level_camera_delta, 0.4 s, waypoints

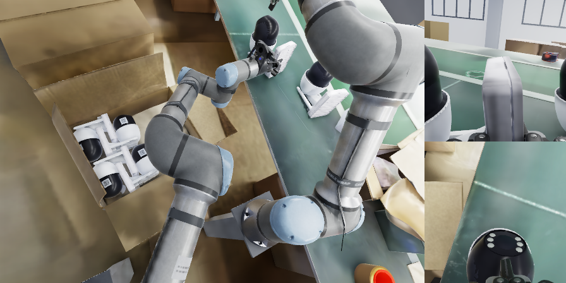R 369 522 817, 0 100 0, 81 0 58, 0. L 440 636 670, 82 15 56, 58 -12 -81, 25. Camera 727, 22 90 38, 97 -24 0

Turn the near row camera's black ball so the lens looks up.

R492502504500499500500 L498505502499499500475
